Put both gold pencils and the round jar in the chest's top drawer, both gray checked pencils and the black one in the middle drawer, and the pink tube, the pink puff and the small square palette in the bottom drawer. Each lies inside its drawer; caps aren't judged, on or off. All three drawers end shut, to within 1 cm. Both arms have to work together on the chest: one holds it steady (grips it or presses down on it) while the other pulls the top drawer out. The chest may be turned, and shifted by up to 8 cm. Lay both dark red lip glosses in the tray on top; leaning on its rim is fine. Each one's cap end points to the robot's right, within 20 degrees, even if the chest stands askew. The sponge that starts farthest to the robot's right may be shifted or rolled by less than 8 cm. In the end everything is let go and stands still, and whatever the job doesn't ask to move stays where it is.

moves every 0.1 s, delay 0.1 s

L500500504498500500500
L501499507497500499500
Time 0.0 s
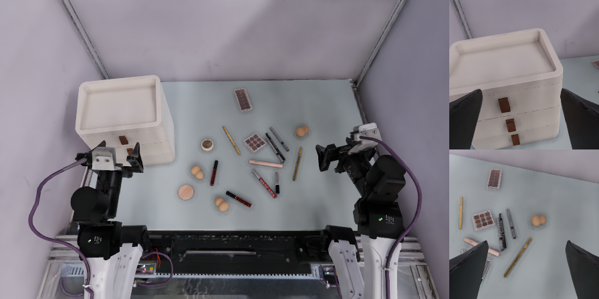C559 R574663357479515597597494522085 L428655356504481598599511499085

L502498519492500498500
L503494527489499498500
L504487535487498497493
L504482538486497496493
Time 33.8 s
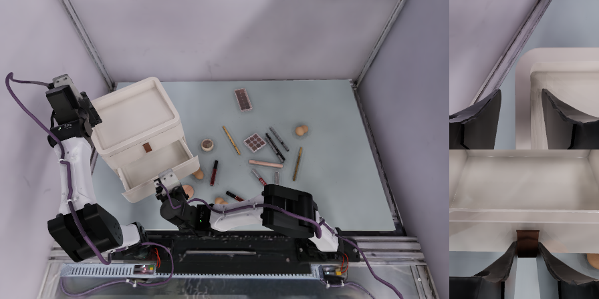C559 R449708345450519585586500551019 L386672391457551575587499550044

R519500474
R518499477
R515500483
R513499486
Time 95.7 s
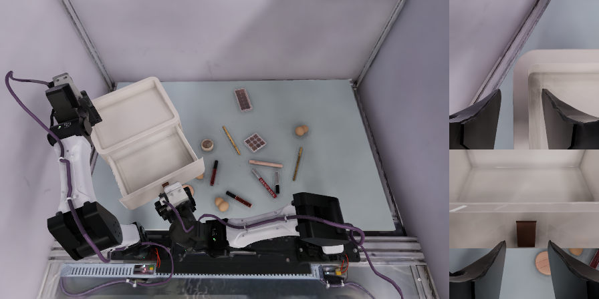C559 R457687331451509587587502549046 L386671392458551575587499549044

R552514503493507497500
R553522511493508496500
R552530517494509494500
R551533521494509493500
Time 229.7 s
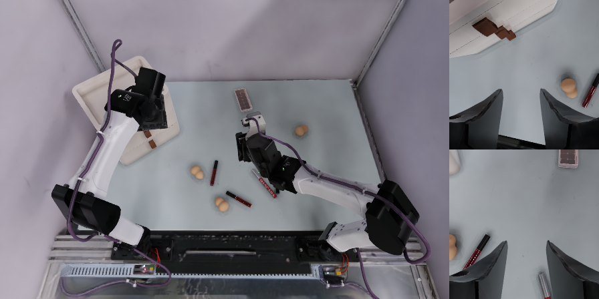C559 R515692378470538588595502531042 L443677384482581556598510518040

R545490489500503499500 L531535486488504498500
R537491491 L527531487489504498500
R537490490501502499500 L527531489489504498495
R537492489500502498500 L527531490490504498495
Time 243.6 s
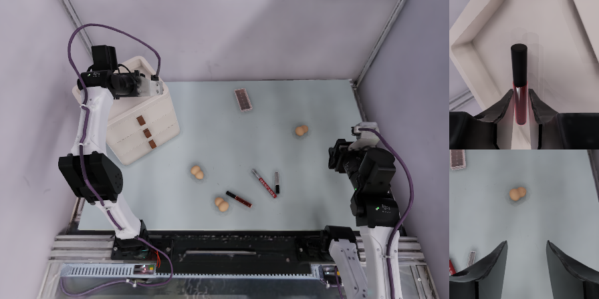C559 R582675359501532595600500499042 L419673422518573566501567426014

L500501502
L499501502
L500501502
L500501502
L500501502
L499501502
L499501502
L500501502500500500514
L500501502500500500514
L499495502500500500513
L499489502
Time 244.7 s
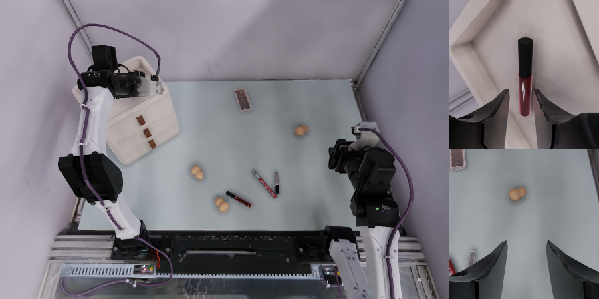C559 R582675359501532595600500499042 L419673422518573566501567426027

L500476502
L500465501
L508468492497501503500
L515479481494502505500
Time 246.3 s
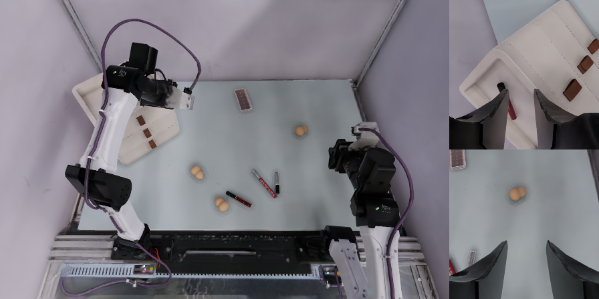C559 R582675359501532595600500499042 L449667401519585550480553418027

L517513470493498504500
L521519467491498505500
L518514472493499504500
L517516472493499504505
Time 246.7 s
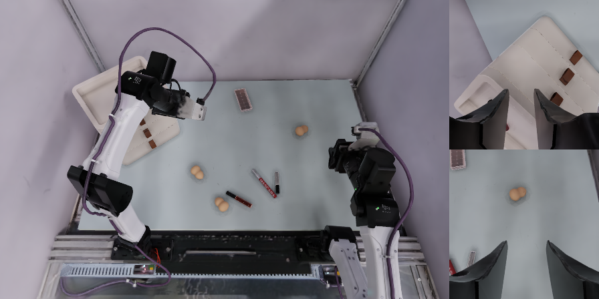C559 R582675359501532595600500499042 L458672394518588544475547415027

L515517471493498504505
L519520468492499505500
L516515473494499504500
L516517474494499504500
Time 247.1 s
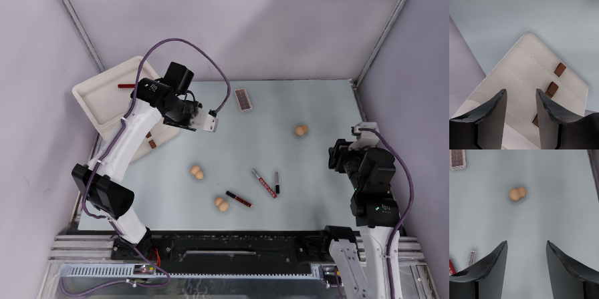C559 R582675359501532595600500499042 L466678387517591537471540413032

L515519473494498505500
L518522471494499505500
L516516476496499504500
L516517477496499504500
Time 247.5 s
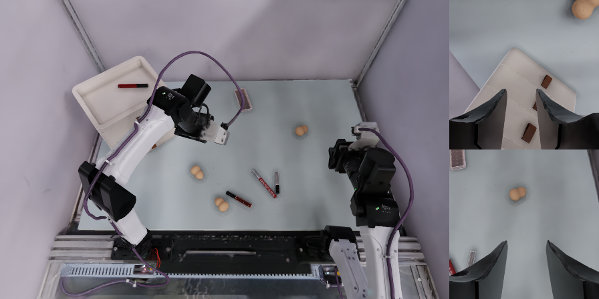C559 R582675359501532595600500499042 L472685379515594529467533412032

L516518479496498504500
L520523475495499504500
L517520479496499504500
L517522479496499504500
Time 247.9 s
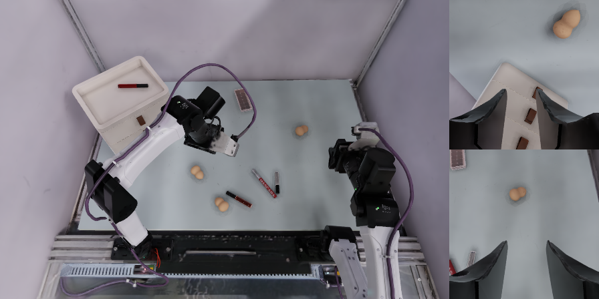C559 R582675359501532595600500499042 L479690372514596525463528411032

L518525480495499505500
L522530476494500506500
L518527480495500506500
L517527479495499506500
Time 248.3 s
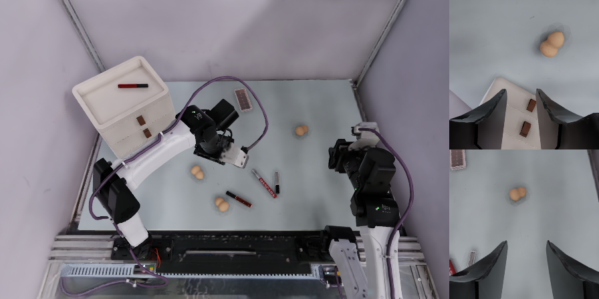C559 R582675359501532595600500499042 L487696365513597520460523412032

L517526478495499505500
L521529474495500505500
L516526478495500505500
L516527477495500506500
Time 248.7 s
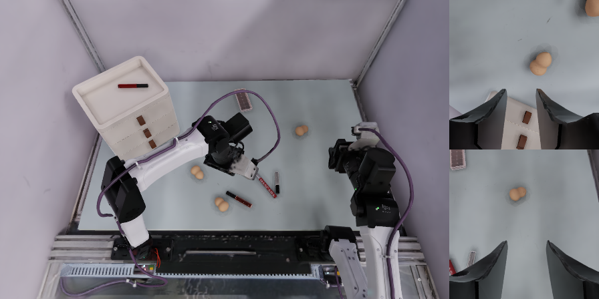C559 R582675359501532595600500499042 L493702359511598516456519412032

L517527477495499506500
L520530472494500506500
L516527475495500505500
L515528474494500505500
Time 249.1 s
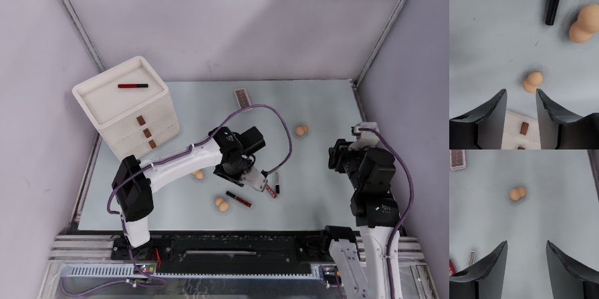C559 R582675359501532595600500499042 L500709353508599512453514413032

L514528475494500505500
L516530475493501505500
L515529475493501506500
L510527479494501505500
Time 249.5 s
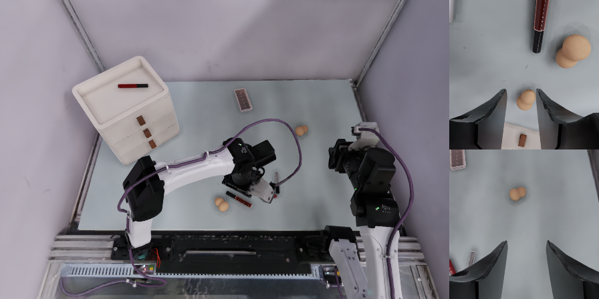C559 R582675359501532595600500499042 L506717347506600507450509414032

L506522485495500504500
L503518489496500504500
L500518489496500504500
L499518489496500505500
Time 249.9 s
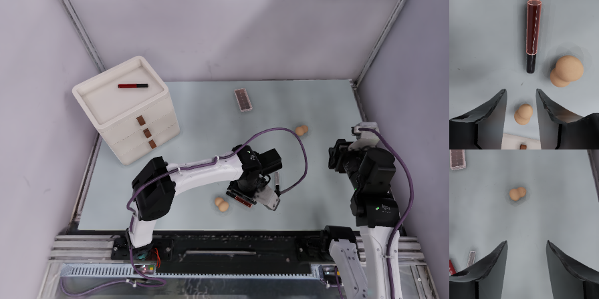C559 R582675359501532595600500499042 L508721344505600505449507414032

L498517489496500505500
L497516489496500505500
L497515489496500505500
L496515489496500505500
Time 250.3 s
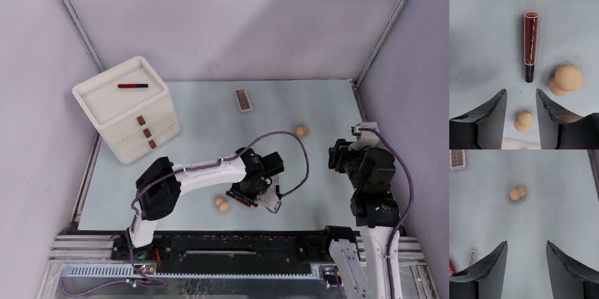C559 R582675359501532595600500499042 L510724343504600503448505415032

L496513490496500505500
L494511491496499505500
L493509492497499505500
L493507493497499505500
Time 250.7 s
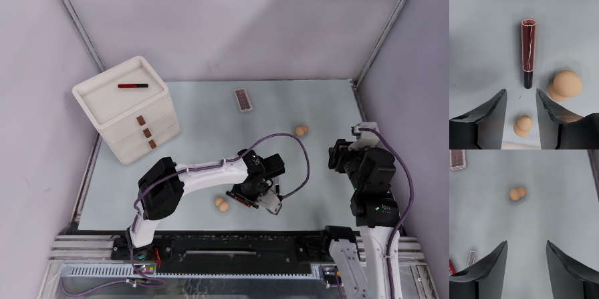C559 R582675359501532595600500499042 L510725343504600502448504415032

L493507493498499505500
L493507493498499505500
L493506493498499505500
L494504494498499504500
L494501496499499503500
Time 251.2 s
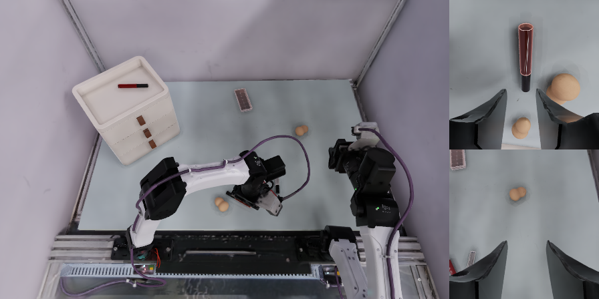C559 R582675359501532595600500499042 L510727341502600501448502415032

L495500498
L496499499
L498499500
hold
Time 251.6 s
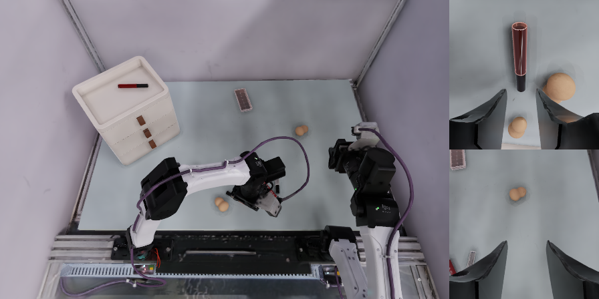C559 R582675359501532595600500499042 L509727341500600500449500414032

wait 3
L500508502
L499515503
L500520504
L503516506
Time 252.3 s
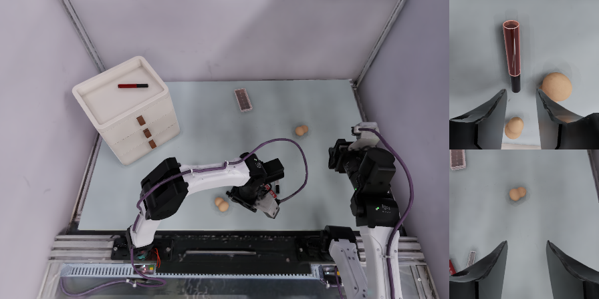C559 R582675359501532595600500499042 L506730340497600499449497414032

L507514507501500497500
L508513506501500496500
L507513505501500497500
L506513505501500497500
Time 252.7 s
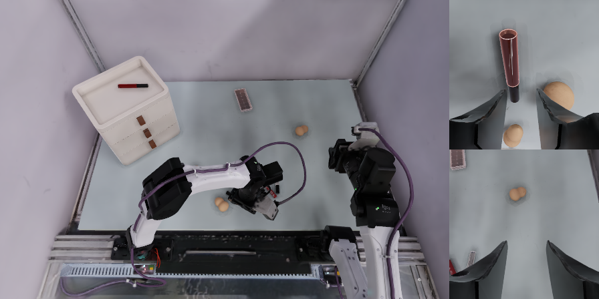C559 R582675359501532595600500499042 L507734340498600499449498414032

L506511505
L506511505501500497500
L506511505501500497500
L506510505
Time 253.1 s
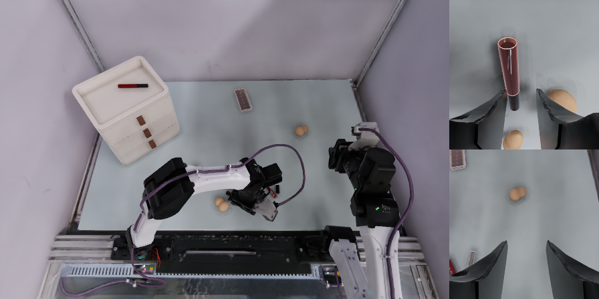C559 R582675359501532595600500499042 L507736340498600499449498414032

L505508505
L506504505
L505503505
L505503504
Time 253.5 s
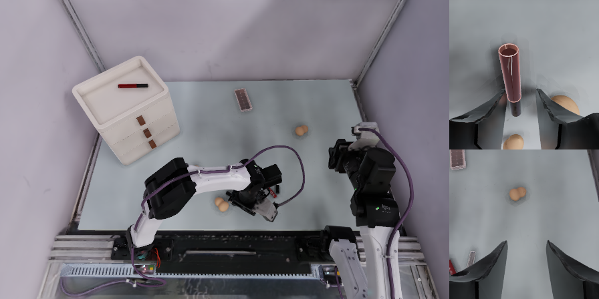C559 R582675359501532595600500499042 L507738340498600499449499414032

L505502504
L504502504
L502502503
L501501503
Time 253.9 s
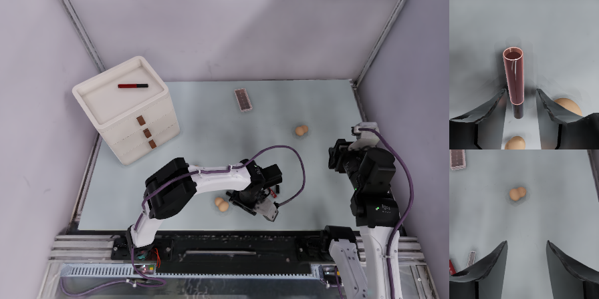C559 R582675359501532595600500499042 L508738341500600500449500414032

hold
hold
hold
hold
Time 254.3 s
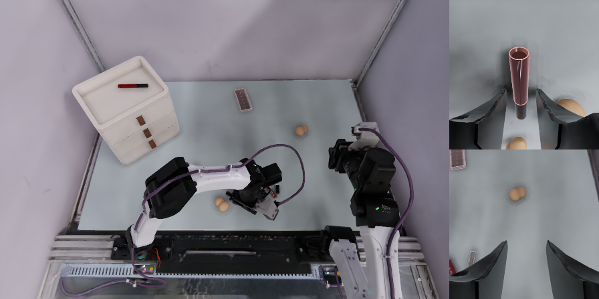C559 R582675359501532595600500499042 L508738341500600500449500414032

hold
L499500499500500501469
L500500499500500501469
L499494499500500500480
L499488499500500500487
